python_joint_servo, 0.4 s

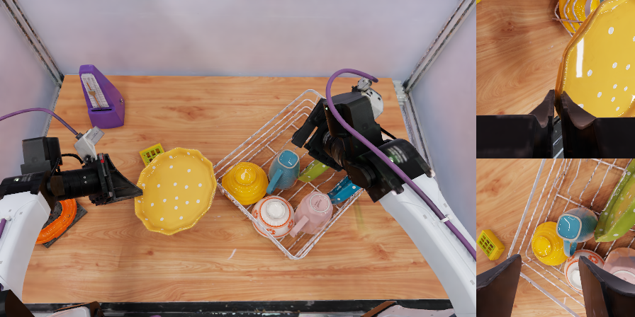R joints 26 83 86 -48 15 50, 356 -151 278, 73 7 -68, -31 -86 -42, 62. L joints 12 78 54 -40 51 -8, 285 227 173, 44 -70 -56, -8 -65 75, 5. Camera -14 13 891, 47 -2 -88, 0 -100 2
right.servo_j([0.462, 1.442, 1.505, -0.841, 0.263, 0.865])
right.gripper.move(0.062)
left.servo_j([0.205, 1.353, 0.949, -0.704, 0.889, -0.138])
left.gripper.move(0.005)

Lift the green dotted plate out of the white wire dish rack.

right.servo_j([0.368, 1.430, 1.416, -0.858, 0.410, 0.938])
left.servo_j([0.234, 1.433, 0.909, -0.868, 0.766, 0.173])
left.gripper.move(0.000)
